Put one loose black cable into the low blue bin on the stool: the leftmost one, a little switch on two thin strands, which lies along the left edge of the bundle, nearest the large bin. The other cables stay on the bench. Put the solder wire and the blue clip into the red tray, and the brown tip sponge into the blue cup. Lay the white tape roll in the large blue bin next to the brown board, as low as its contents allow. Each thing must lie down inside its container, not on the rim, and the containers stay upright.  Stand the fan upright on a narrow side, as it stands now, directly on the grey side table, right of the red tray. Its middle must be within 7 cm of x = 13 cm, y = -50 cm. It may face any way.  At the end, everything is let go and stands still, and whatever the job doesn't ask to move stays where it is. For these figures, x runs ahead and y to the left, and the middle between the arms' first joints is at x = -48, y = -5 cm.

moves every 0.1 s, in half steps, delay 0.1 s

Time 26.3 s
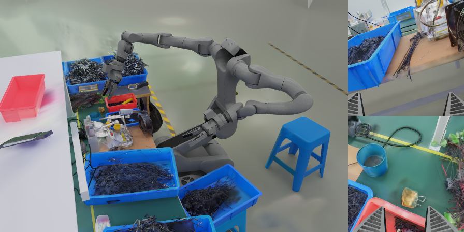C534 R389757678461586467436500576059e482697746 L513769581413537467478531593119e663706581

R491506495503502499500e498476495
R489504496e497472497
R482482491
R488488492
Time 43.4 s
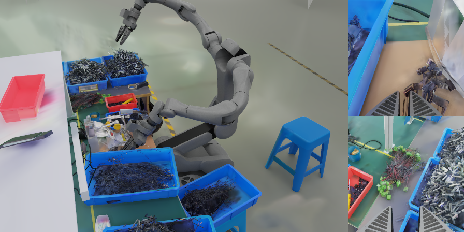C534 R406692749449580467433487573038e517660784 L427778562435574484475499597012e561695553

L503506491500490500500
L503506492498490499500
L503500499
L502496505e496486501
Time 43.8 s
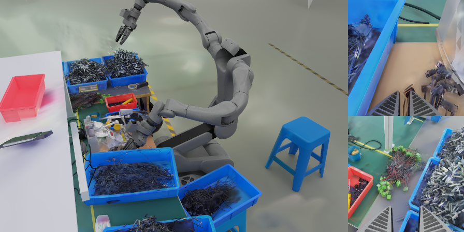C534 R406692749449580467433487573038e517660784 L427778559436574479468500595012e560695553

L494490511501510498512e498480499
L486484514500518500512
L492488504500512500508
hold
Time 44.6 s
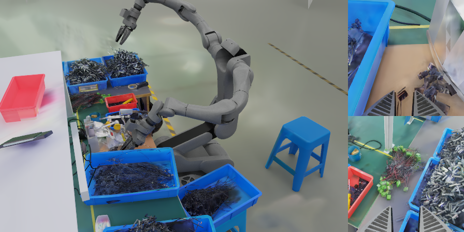C534 R406692749449580467433487573038e517660784 L426777562435575484475499597024e560693553

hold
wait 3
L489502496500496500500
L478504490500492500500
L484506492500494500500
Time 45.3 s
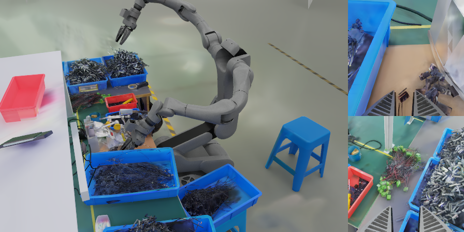C534 R406692749449580467433487573038e517660784 L425777561436575483474499597024e559693554

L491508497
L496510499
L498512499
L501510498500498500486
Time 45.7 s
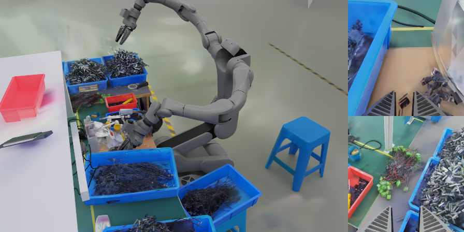C534 R406692749449580467433487573038e517660784 L423778560436575482472499596024e557694555

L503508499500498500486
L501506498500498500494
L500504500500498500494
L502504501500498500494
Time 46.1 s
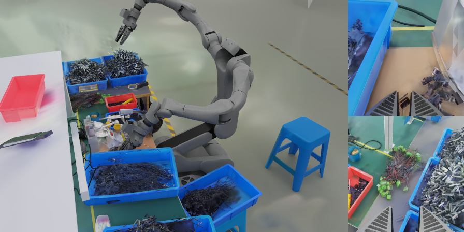C534 R406692749449580467433487573038e517660784 L423778560436575482472500596016e557694555

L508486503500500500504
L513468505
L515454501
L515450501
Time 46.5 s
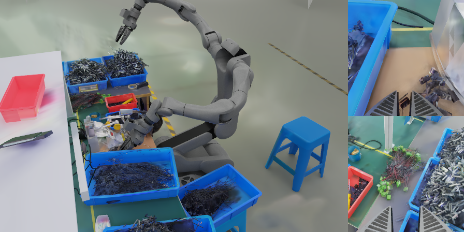C534 R406692749449580467433487573038e517660784 L424774561436575482472499596016e558692554

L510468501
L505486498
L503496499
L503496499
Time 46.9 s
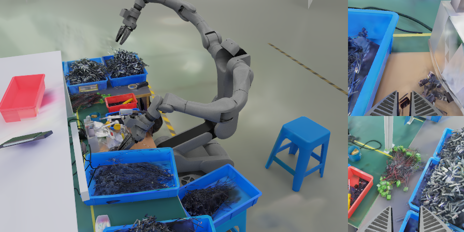C534 R406692749449580467433487573038e517660784 L425770561436574482472500596016e559691554

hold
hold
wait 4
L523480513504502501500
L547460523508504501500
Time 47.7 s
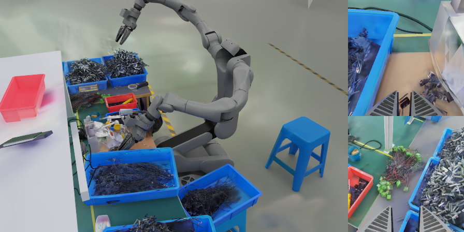C534 R406692749449580467433487573038e517660784 L427768562436575483473498596016e562690552

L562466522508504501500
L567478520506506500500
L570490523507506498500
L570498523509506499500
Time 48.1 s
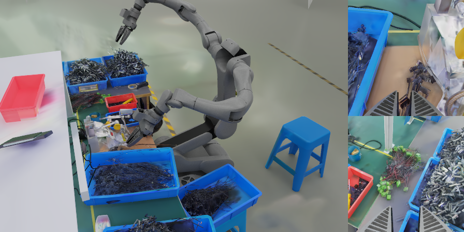C534 R406692749449580467433487573038e517660784 L440762568435575490477493597016e573687549

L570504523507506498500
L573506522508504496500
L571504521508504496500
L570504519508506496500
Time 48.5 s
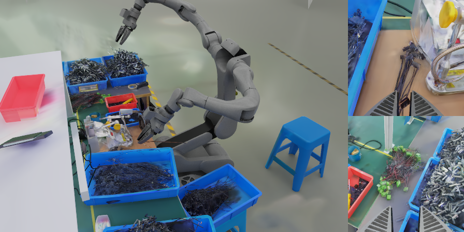C534 R406692749449580467433487573038e517660784 L452762573436577496481489598016e584685548

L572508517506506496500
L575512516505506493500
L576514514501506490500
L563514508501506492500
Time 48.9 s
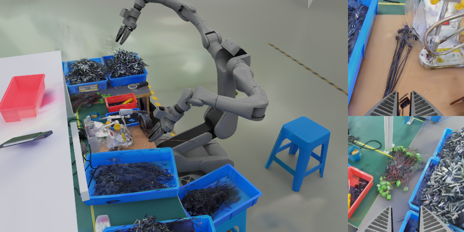C534 R406692749449580467433487573038e517660784 L466763577439579502485486598016e595683548

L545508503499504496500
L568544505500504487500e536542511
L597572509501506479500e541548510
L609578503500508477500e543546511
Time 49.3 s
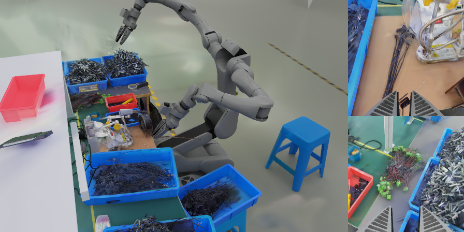C534 R406692749449580467433487573038e517660784 L473758577439579502488489599016e603685550

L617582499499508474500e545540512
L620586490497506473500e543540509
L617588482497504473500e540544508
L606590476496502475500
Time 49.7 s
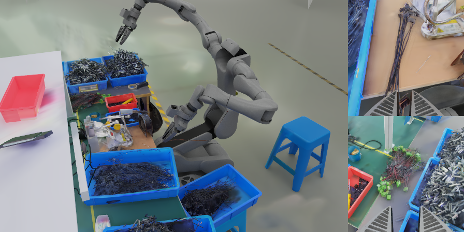C534 R406692749449580467433487573038e517660784 L486763574445584500491493599016e609691551

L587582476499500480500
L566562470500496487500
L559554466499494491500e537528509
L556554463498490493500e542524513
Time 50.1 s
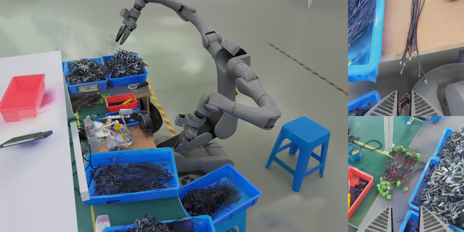C534 R406692749449580467433487573038e517660784 L501774565453588496489499599016e616701553

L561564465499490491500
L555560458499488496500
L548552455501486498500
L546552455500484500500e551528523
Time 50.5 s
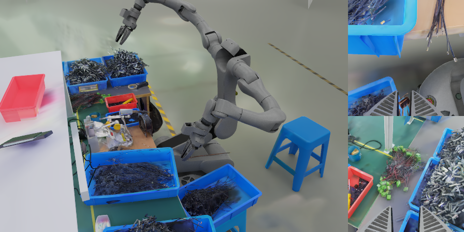C534 R406692749449580467433487573038e517660784 L511784557456589491481500598016e625708556

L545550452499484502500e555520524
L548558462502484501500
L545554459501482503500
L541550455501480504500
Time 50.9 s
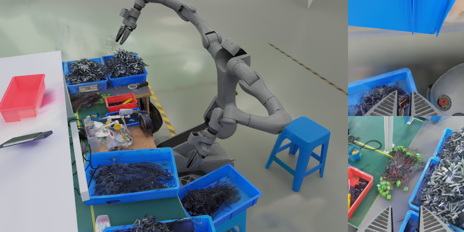C534 R406692749449580467433487573038e517660784 L518792546455588484470502595016e634715561

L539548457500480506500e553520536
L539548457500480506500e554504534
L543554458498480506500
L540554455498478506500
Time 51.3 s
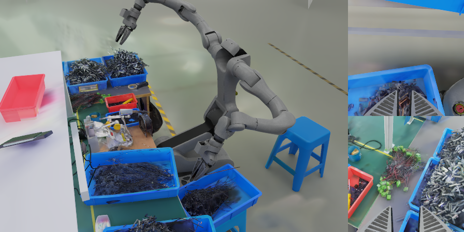C534 R406692749449580467433487573038e517660784 L524799537454586477459503591016e642720566

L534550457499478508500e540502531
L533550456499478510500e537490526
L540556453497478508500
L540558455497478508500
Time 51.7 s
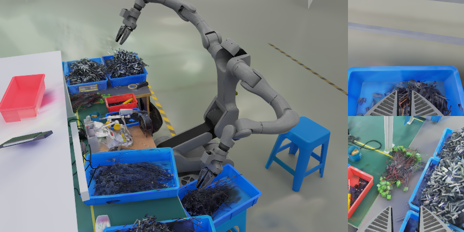C534 R406692749449580467433487573038e517660784 L530808527453582468446502584016e649723573

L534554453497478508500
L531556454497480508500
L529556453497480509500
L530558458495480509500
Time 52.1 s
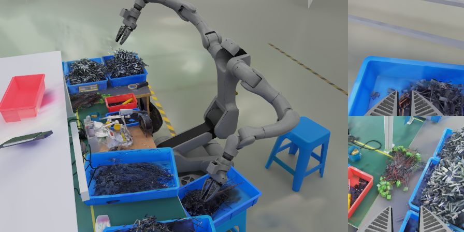C534 R406692749449580467433487573038e517660784 L536819518454579459436502576016e652727578

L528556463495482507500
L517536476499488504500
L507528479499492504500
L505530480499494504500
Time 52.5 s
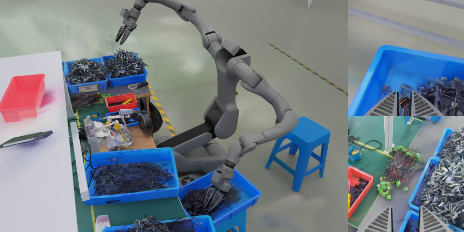C534 R406692749449580467433487573038e517660784 L541829512456576453428501569016e652732582

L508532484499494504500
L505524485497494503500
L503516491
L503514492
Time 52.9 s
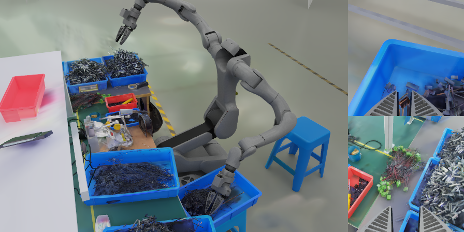C534 R406692749449580467433487573038e517660784 L542834510456575451426501567016e651734583

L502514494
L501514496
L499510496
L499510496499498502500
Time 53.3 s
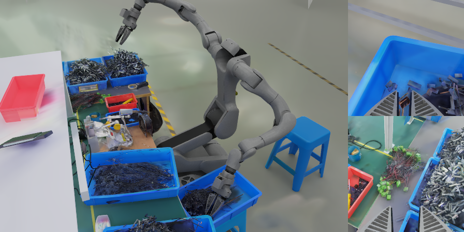C534 R406692749449580467433487573038e517660784 L542836509456575451426501567016e650735583

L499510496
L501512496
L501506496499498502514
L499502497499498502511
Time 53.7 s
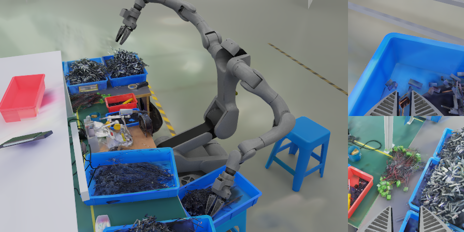C534 R406692749449580467433487573038e517660784 L542838509456575450425500567018e650736583

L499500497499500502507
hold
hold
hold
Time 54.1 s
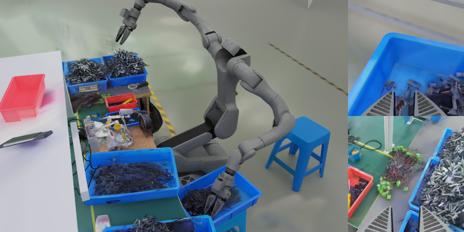C534 R406692749449580467433487573038e517660784 L542838509456575450425500566026e650736583

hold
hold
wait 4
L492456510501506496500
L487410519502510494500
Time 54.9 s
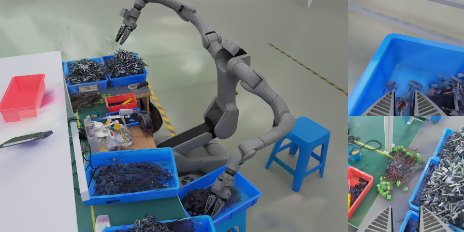C534 R406692749449580467433487573038e517660784 L542837509456575450425500567026e650735583

L470416542505524487500
L465448562507534481500
L461468562505538480500
L458480564505538480500
